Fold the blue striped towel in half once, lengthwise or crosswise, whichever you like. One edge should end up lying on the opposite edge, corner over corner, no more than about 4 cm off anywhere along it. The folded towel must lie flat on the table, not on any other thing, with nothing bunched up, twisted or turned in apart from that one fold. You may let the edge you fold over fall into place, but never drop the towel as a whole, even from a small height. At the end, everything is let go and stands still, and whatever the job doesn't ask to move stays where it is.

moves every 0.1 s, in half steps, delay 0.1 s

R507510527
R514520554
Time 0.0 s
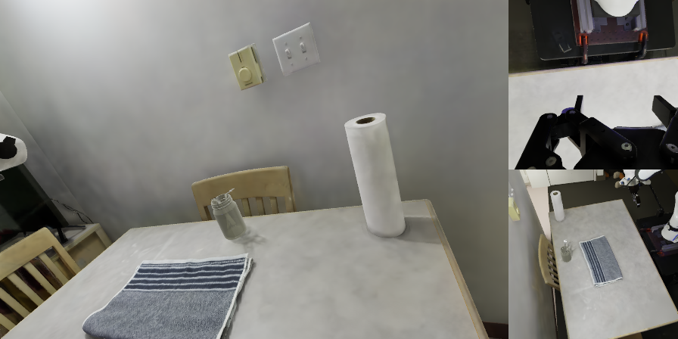C519 R423538277465593485415476547089e364436211

R519524563
R523528580502500499500
R529532590
R532534598502500496500
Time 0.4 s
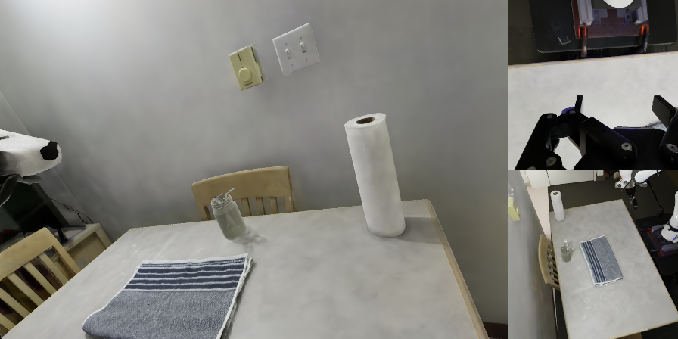C519 R424542284466593485415476546089e367436217

R526526577
R528528579502498496491
R528528583504498495491
R531532594506498495493
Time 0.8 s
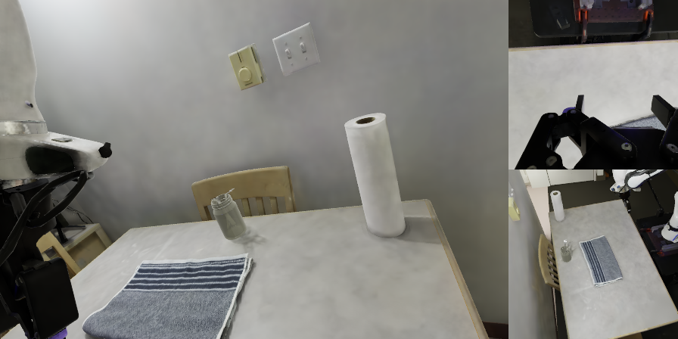C519 R428546295469594485413478545079e371437227

R525526578505498496500
R526530580505496496492
R527532584505496494492
R531536594509494491494
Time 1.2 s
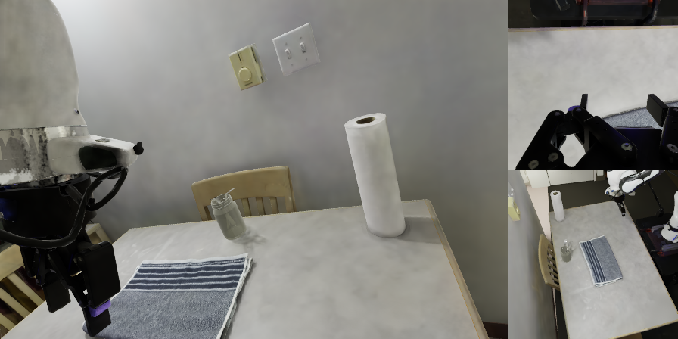C519 R431551305472595486412480544071e374438236

R525530578507496493500
R525532578507494493491
R527536582509494491491
R530540592510492490493
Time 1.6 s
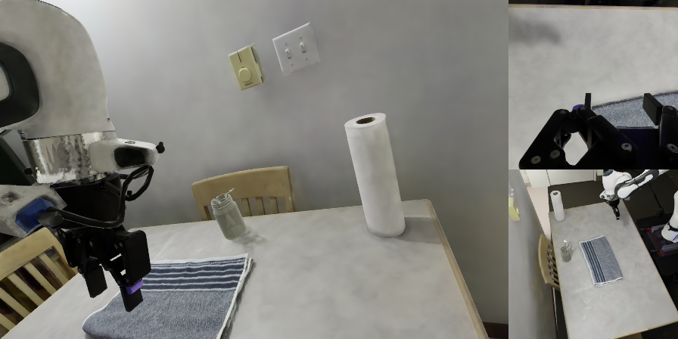C519 R434556316477596487410484541062e376440244

R524532577510494493500
R525536578509492491491
R527540582510492490491
R529544590511490487493
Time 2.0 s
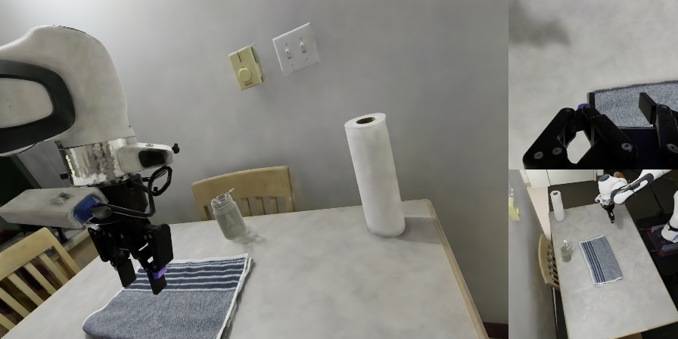C519 R437562326482598489408488538053e378443251

R521536574510492490500
R522542575510492490493
R524546577512492489493
R527552584512490486495
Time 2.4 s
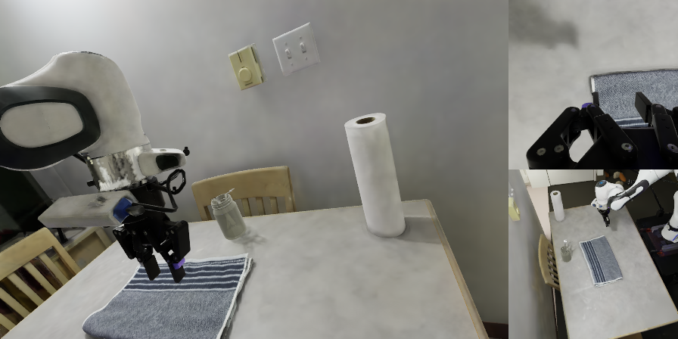C519 R440569337490599493406493533045e380448259

R522542571510492490500
R520548569510492490500
R523554570510492490500
R523556570510492490500
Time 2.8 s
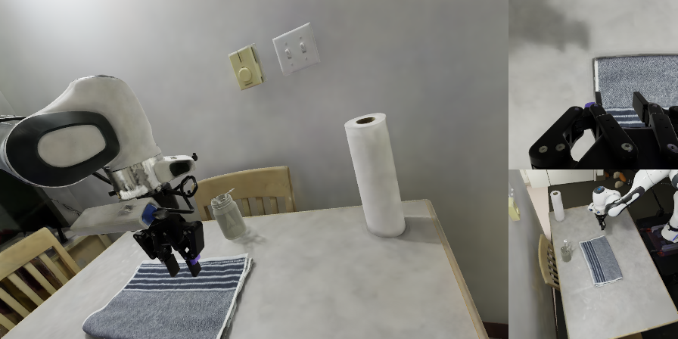C519 R442576345495600496405497530046e381452265

R520552562509492491500
R516548553506494495500
R512542543505496496500
R511534536506498498500
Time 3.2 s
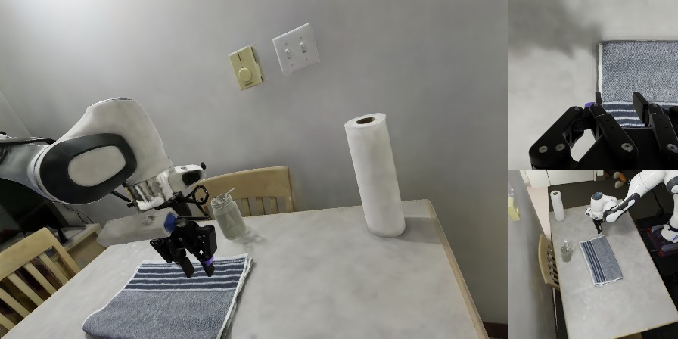C519 R444584351499600497404500527046e383456271

R511528532
R508522529
R507518527
R506516525
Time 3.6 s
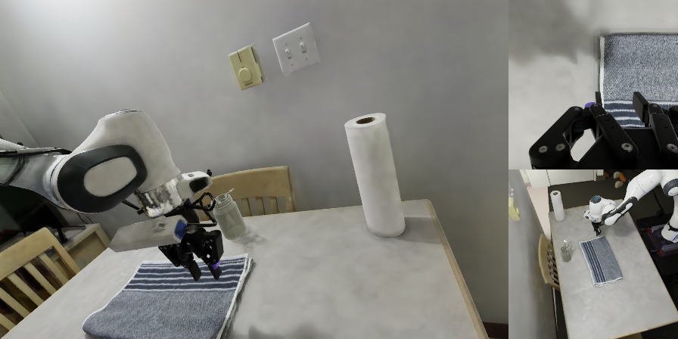C519 R445588353500600497404501527046e384459274

R506516525
R506516523
R505514521
R506508518
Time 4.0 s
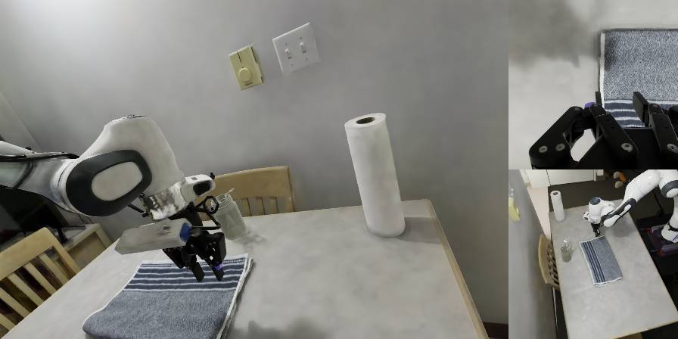C519 R445591354500600497404501527046e384461276

R505504516
R505500516
R503498515
R504498512
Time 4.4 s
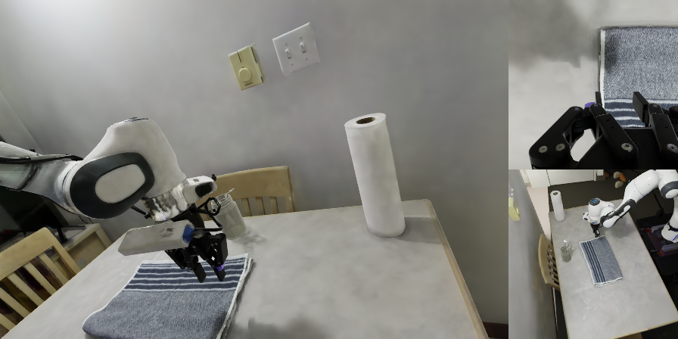C519 R445591355500600498404501527046e384462276

R505498506
R504500502
hold
hold
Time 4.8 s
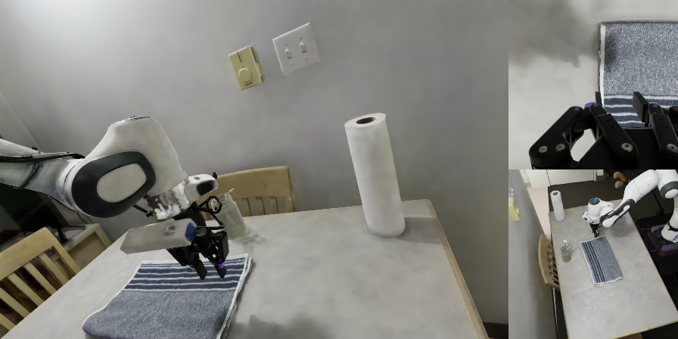C519 R446591356500600500404500527046e385462277

hold
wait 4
R507528507
R518554514
R519560516
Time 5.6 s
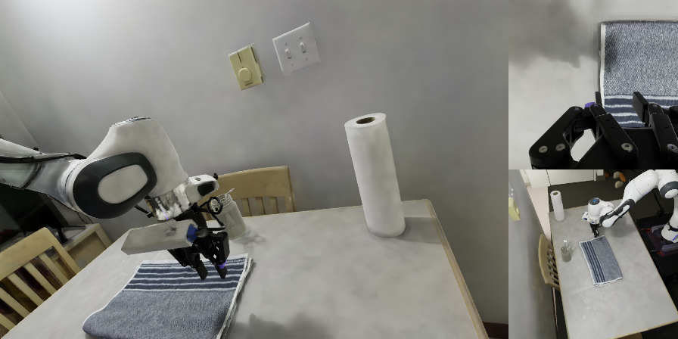C519 R446593357500600500404500527046e386464278

R521568515
R518564514
R513556515500498500500
R512542513
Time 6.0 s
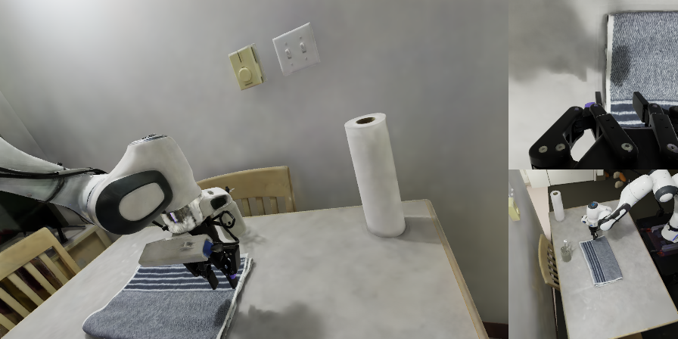C519 R449603358500600500404500527046e388469281

R508534511
R507526510
R505522506
R504520505
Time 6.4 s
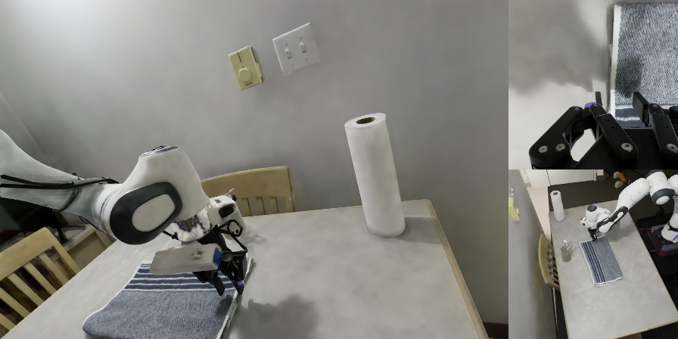C519 R450608359500600500404500526046e390473284

R504516505
R501516504
R501516504
R501516504
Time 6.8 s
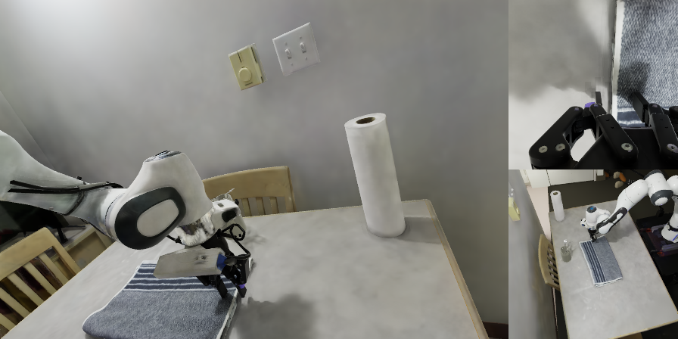C519 R450610359500600500404500526046e391475285

R502512503
R501508502
R501506502500498500460
R501506502500498500460
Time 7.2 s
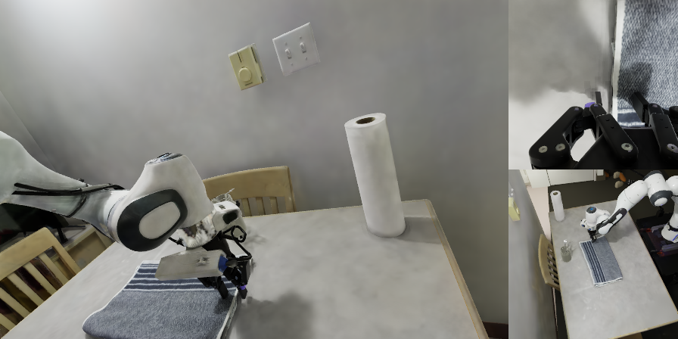C519 R450611359500600500404500526043e391476285

R501506502500500500460
R502508496499500498468
R500510493499500498477
R494512495497498500488
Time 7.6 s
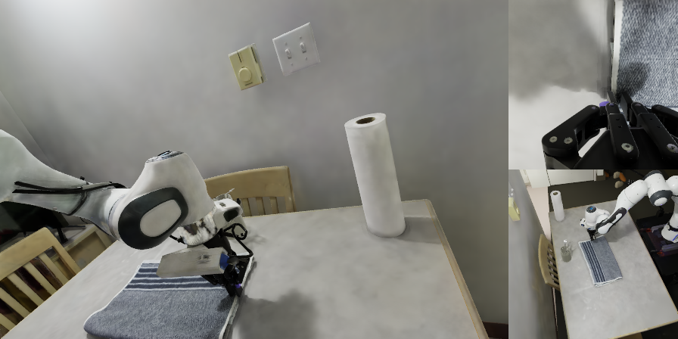C519 R451611360500600501404500526009e391476285

R492510496497498500492
R494508495497498500492
R494506495497500500492
R495504496
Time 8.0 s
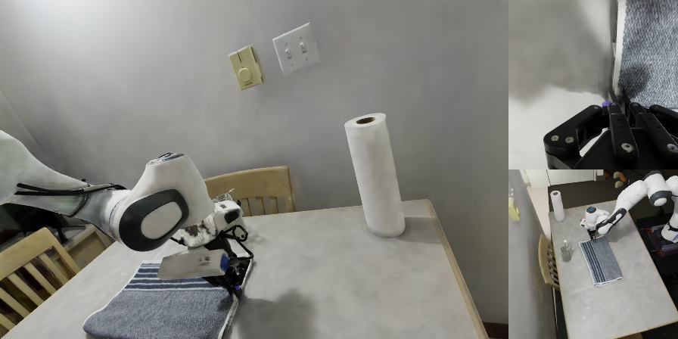C519 R451611360500600500403500526009e391476285

R495502496
R496502495
R496502495
R499502496
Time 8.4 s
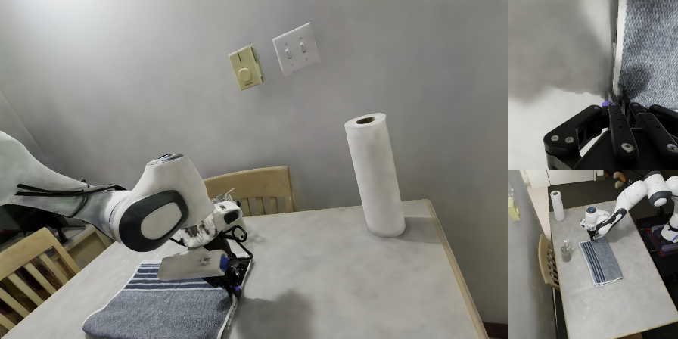C519 R450612360500600500403500526009e391476285

R499500496
R499500496
R499500496
R499500496
R499500496
R499500496
R499500496
R499500496
R499500496
R499500496
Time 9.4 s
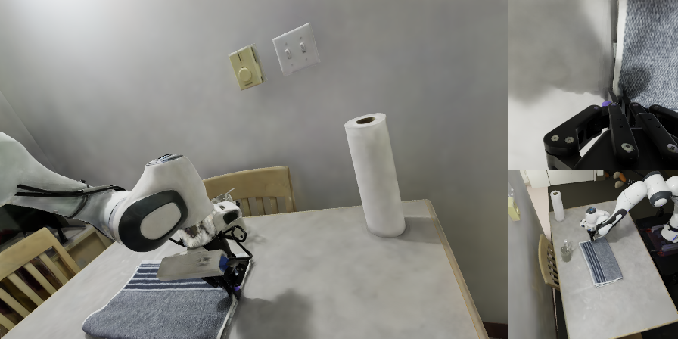C519 R450612360500600500403500526009e391476285

R499500496
R499500496
R499500496
R498474497
R495448496
R486408501
R478372504
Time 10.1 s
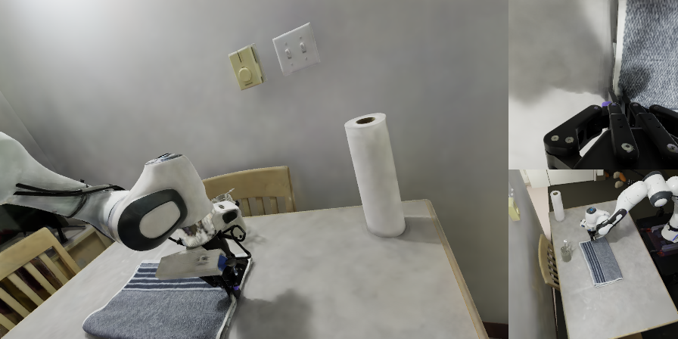C519 R449610360500600498404500526009e389474285

R461338511
R467360509
R456354507504502499492
R440358509
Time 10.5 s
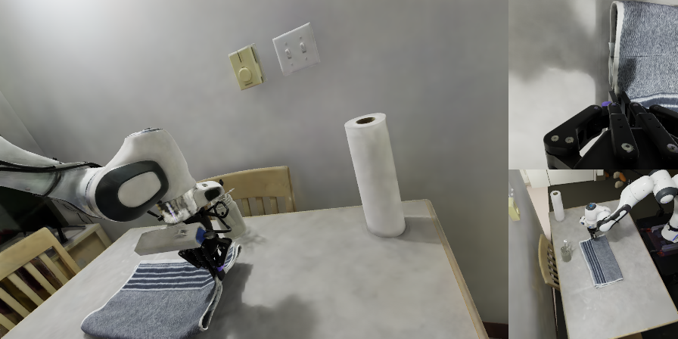C519 R444594363500600498404500527009e385467281

R423354514504504499492
R404354520503504498492
R392358524502504496492
R396382524503502493492
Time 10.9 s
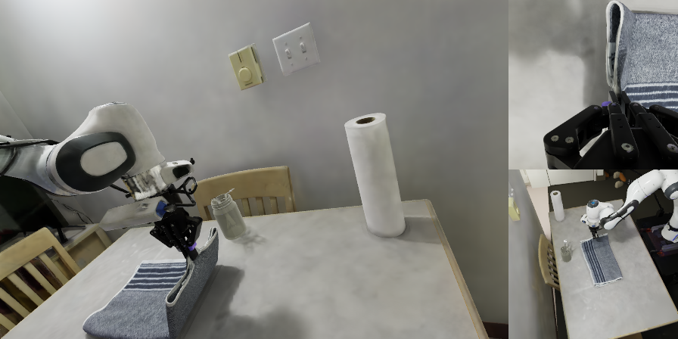C519 R428576368501600498404501529009e377458275

R406404521501502492492
R417420515500502490492
R447438509501502492492
R447446509501502492492
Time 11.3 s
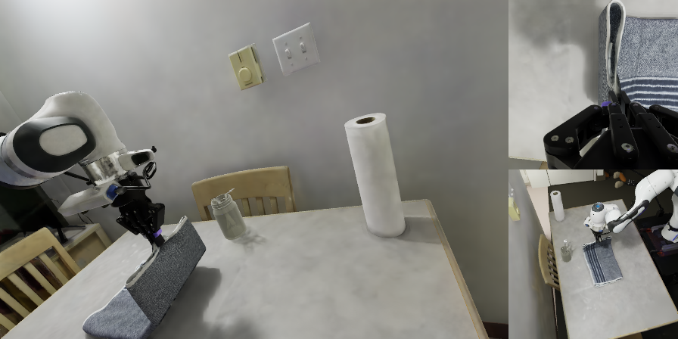C519 R415569371505600496405506529009e371454272

R442450512502500489492
R430450516501500487492
R442452515500500490492
R436458517500500490492
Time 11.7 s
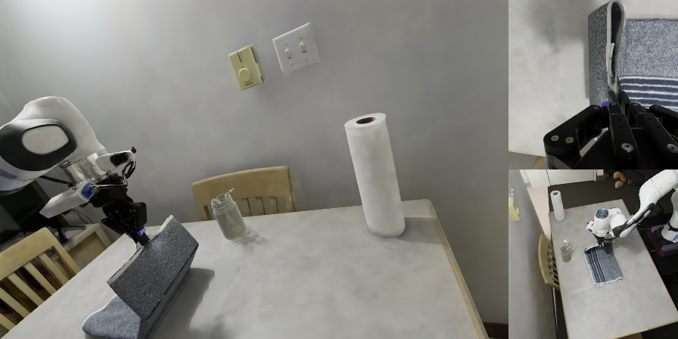C519 R403567374511599494405512529009e366453272

R435462520502500489492
R428466527501500487492
R443466524500500490492
R441476528500500490492
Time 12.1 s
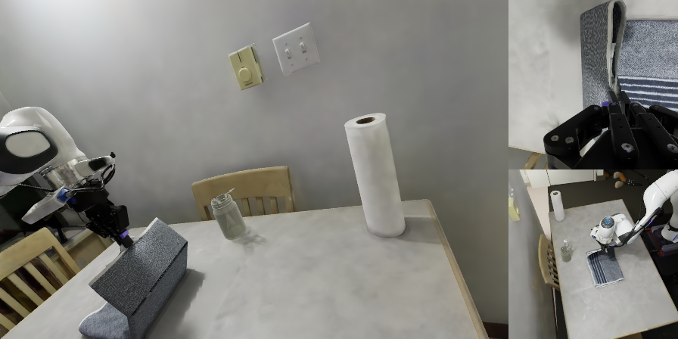C519 R393567375516599493406517529009e362453272

R440484533501500487492
R432494539499500486492
R444494538499500488492
R443504541499500488492
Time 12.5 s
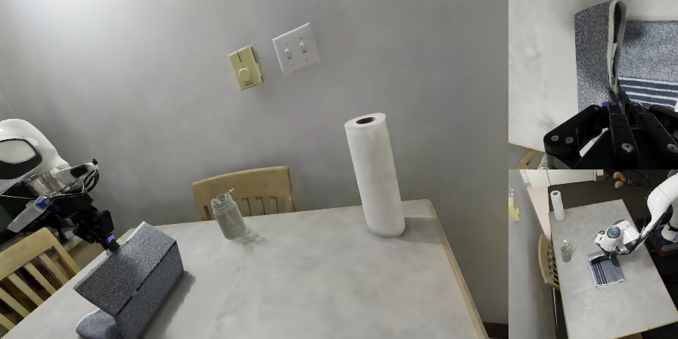C519 R382568377522597492407523529009e358455274

R445512543499500488492
R440518546499500488492
R452512542500500490492
R452520542500500490492
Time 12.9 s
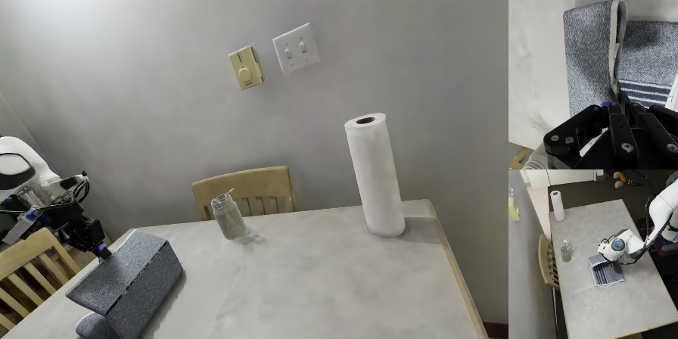C519 R373574380527596490409529528009e353459278

R452526542500500490492
R446536544500500490492
R458526541500500493492
R461536541501500494492
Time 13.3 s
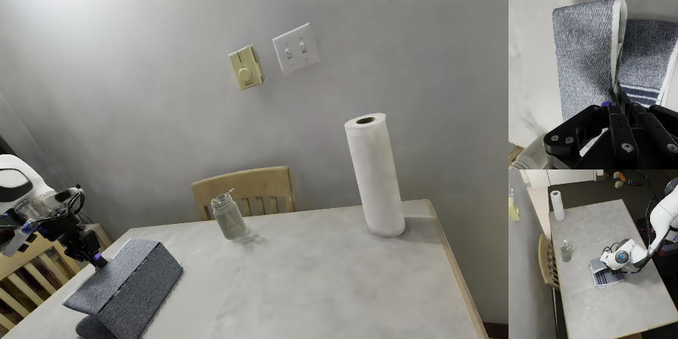C519 R364581383532594489410534527009e348465283

R464546539501500494492
R464560539
R471542538502500496492
R473540542
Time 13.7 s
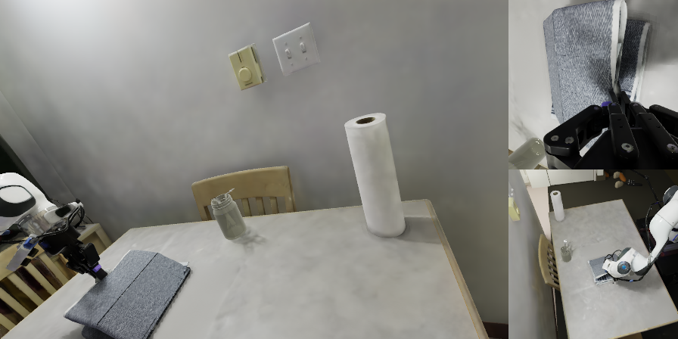C519 R359591383535593486411537527009e344471287

R477534544
R480530544506500498492
R482526543507498500492
R485522541507498500492
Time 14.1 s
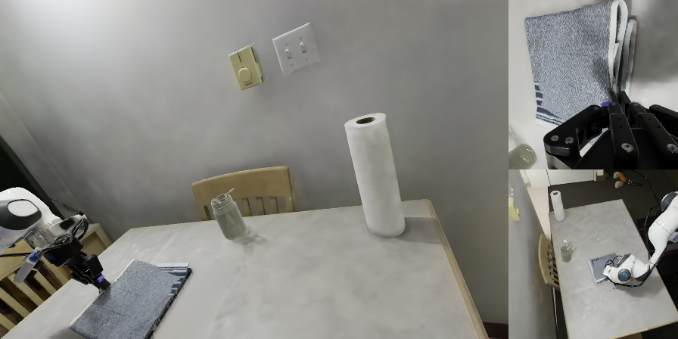C519 R356599385537592485412539527009e342478291

R488516538507498503492
R491510539507498503492
R491504539508498504492
R491502539508498504492
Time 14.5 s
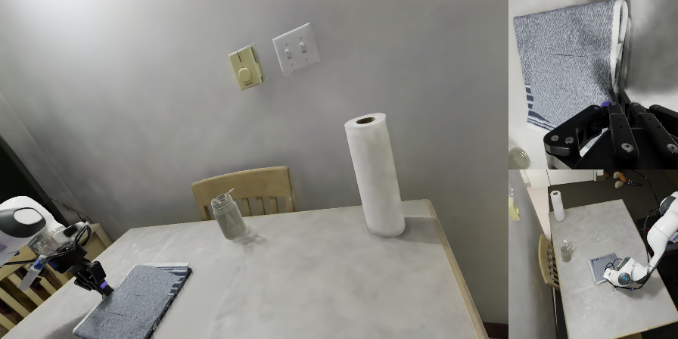C519 R355604385538591485413540527009e341481292

R490502537508498504492
R490502537508498504492
R489502535508498504492
R489496535508498504492
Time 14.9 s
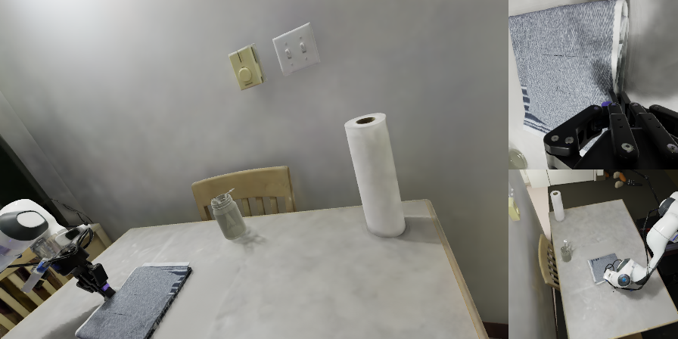C519 R354606385538591485413541527009e341483293

R490492534508498504492
R490488534509498506492
R490486534509498506492
R492484533508498504492
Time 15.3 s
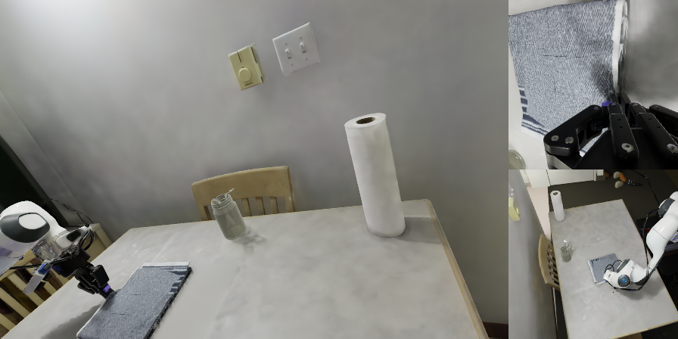C519 R354607386538591485413541527009e341484293

R491484531506498505492
R494486526505498504492
R499490518
R503494510
